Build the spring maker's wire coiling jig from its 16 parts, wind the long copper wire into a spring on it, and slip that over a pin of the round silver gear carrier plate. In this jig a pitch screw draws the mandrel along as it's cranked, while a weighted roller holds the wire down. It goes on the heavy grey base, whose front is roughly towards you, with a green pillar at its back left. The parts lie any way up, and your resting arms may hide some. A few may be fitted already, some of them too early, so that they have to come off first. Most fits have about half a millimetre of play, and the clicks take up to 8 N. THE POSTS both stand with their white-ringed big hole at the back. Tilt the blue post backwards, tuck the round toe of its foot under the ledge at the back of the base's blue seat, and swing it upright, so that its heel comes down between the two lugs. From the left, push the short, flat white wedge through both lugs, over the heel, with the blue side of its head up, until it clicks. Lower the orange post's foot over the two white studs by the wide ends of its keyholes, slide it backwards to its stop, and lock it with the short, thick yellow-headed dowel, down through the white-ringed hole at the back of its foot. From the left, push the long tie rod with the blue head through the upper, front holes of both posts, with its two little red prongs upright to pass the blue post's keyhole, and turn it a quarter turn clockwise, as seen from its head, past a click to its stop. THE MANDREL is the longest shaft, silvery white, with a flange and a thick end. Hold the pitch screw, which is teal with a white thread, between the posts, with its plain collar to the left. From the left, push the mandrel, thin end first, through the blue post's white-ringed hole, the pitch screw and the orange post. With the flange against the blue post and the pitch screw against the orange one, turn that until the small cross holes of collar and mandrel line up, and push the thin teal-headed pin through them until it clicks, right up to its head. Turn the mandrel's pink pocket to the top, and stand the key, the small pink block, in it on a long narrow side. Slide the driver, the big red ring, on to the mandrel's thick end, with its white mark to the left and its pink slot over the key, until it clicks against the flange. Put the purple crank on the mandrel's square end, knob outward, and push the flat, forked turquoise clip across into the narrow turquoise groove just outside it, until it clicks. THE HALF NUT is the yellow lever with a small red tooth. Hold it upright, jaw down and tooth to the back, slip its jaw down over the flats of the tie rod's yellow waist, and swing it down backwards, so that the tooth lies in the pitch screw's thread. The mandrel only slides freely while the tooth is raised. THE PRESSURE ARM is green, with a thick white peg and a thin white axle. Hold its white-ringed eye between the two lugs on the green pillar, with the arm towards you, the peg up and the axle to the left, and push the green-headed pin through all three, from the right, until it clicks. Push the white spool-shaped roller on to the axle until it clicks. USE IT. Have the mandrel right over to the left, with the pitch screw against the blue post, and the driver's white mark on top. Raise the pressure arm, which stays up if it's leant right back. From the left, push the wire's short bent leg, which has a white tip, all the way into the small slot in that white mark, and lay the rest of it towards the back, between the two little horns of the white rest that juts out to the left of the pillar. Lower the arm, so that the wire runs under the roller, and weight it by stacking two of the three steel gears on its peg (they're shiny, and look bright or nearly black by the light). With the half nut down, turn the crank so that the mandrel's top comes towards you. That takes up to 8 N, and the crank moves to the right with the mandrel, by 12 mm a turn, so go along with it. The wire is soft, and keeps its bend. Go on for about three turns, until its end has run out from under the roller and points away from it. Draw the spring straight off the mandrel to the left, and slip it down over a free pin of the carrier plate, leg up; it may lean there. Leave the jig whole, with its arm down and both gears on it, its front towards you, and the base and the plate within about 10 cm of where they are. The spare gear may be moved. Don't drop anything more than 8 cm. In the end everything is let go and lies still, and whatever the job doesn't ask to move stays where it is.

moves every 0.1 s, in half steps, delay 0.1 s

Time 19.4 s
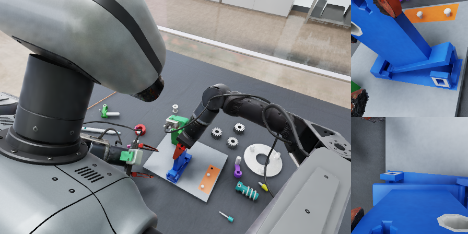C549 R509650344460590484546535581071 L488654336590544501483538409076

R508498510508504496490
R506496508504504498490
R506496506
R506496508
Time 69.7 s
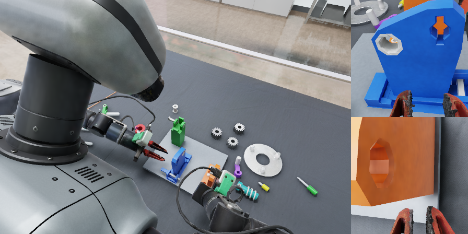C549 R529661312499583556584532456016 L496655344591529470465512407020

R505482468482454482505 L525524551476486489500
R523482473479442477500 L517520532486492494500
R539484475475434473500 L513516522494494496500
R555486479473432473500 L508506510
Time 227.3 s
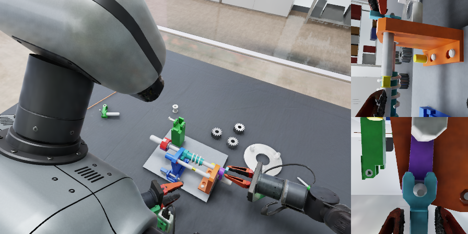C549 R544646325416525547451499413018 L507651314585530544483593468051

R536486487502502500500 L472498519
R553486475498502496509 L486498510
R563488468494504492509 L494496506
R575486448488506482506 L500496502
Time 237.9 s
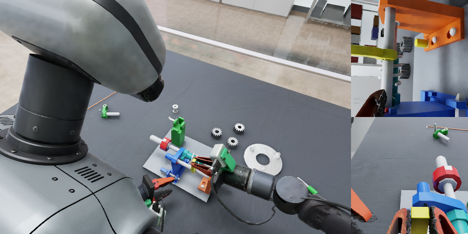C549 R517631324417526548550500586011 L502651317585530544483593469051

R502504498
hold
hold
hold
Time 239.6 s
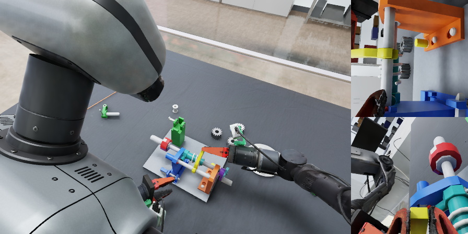C549 R526637338405513529525587542011 L502651317585530544483593469051

R500526516453498529490
R500522512461498525490
R498516508474498517490
R498508504482498512490
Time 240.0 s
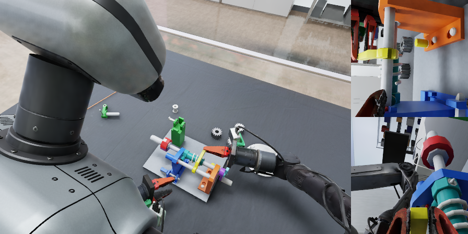C549 R528642341404504526508599513011 L502651317585530544483593469051

R498502502490500506490
hold
hold
hold
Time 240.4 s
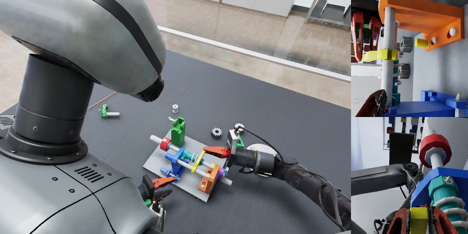C549 R528643341403503526505600507011 L502651317585530544483593469051

hold
hold
hold
hold
hold
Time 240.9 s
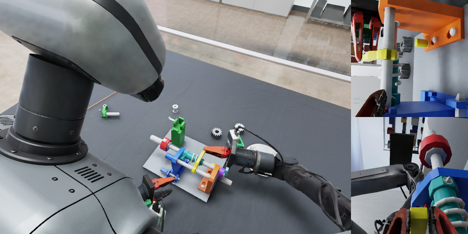C549 R528643341404503526505600507011 L502651317585530544483593469051

hold
L492500510500502500500
R502498498 L481502522498504502500
R502498498500500500514 L459504549496504506500
R502500498500500500508 L442504569496506510500
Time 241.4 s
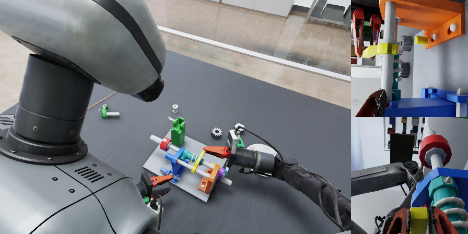C549 R528643341404503526505600506011 L501651318585530543483593468051

R500500498500500500505 L424500592496506516500
L411498606493506522500
R518502496 L405492616495502526500
R536500495504502496500 L405490620497500528500
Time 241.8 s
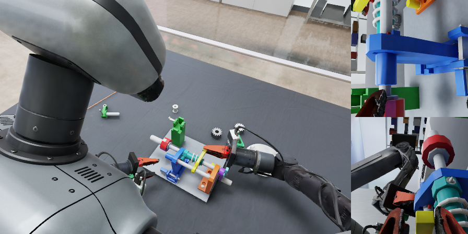C549 R528642341403501526503600506019 L486651334584543534471588462051

R552500493504502496500 L405488620495494530500
R562498494502502494500 L405486620497488532500
R548498509502500490500 L405482618495482532500
R533494525502498486500 L405482618493478534500
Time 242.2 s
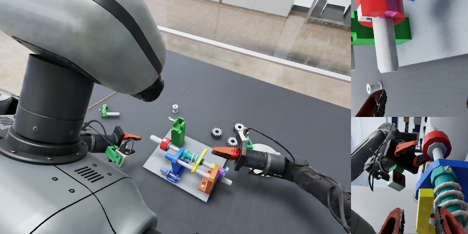C549 R536642339403502526504600506019 L469650354571562533455577455051

R513484556504498482500 L405484622491470534500
R496474582505496478500 L405484626489462532500
R479466604507496478500 L407488622485454530500
R473460613508496480500 L407490624481446530500
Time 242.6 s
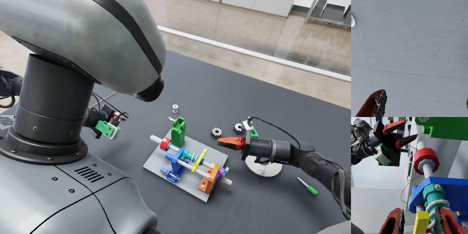C549 R539640346404511525513599506019 L454649371552578536449562440051

R472462599508494484500 L417496612473442527500
R474468583506494486500 L427500604469438523500
R481478558504496490500 L444508585470440519500
R487484542504496494500 L456516567470444517500
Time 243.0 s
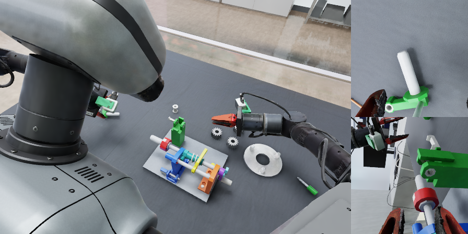C549 R536634364405521524523597508019 L437650391521592532468537413051

R493492522 L475522543472456513500
R496498512 L487524532476466509500
R496500504 L494524514482478508500
L498524506488484508500
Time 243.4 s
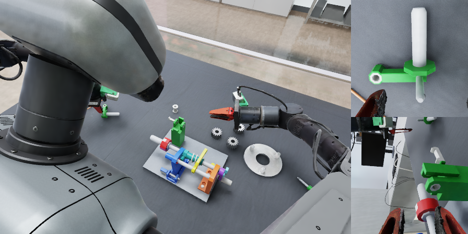C549 R535632369405522523525596510019 L429654400503599515498515401051

L500514500494492504500
L500508498
L498504496
L498504496
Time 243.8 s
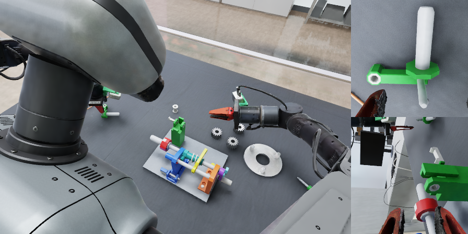C549 R535632369405523522525596510018 L429656401500599512502512401051

L498504498
L498504498
L498504498
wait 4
L502512504
L504522506502500500500
L504540508504500500500
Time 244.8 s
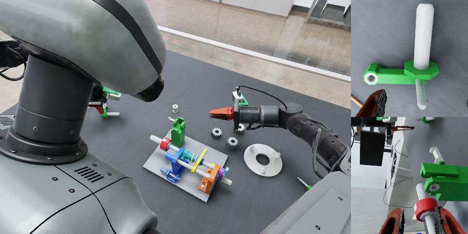C549 R535632369405523522525596510019 L429657401499599511503511401051

L504552508
L502552506
L502542504502502502500
L502528504
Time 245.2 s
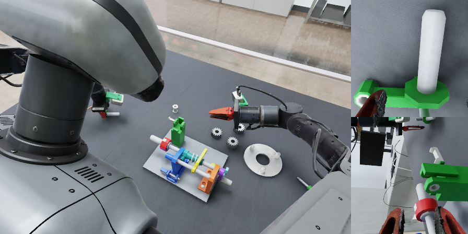C549 R535632369405523522525596510018 L429666403499599513503513401051

L504522502
L502512502
L502504502
L502500502500500498460
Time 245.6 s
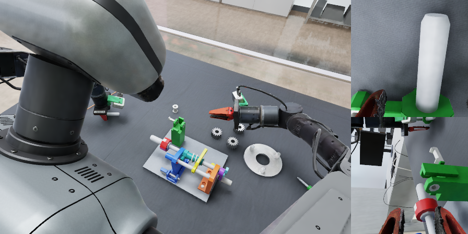C549 R535632369405523522525596510018 L429670403498599513503513401051

L502498504500500498460
L502498504500500500462
L500498502502500500469
L500498502502500500469
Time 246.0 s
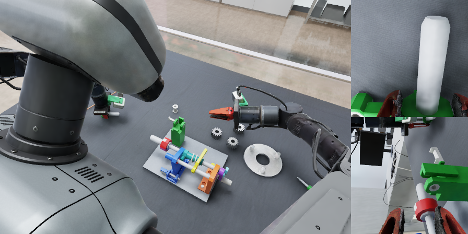C549 R535632369405523522525596510018 L429670403499599513503513401032

L502498502500500500469
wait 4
L498482500
L496464500
L504448502492494496490
L510442502486490490490
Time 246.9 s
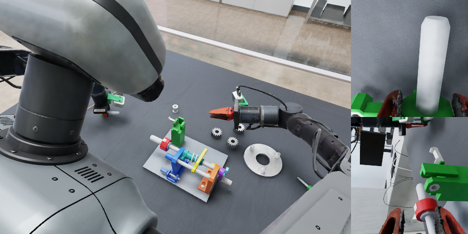C549 R535632369405523522525596510018 L430667402499599511503511401032

L540428495474480481490
L564418486465472477490
L592410482459470473490
L611410475457470471490
